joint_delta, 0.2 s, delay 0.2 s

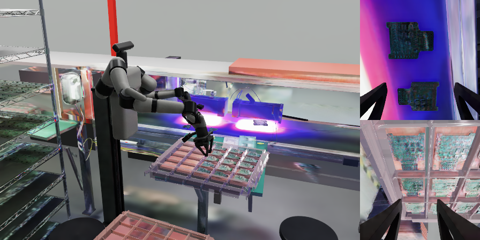R joints -54 40 -46 -78 -67 -54 -51, 552 -211 144, 31 -4 -95, 10 99 -1, 42. L joints 41 47 49 -142 -17 82 -79, 262 441 51, 26 -4 -96, -15 -99 0, 81. Camera 909 -1596 833, -32 88 -34, 94 34 0

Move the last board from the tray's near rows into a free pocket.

R498500500500500499502502 L500500500500500500500501
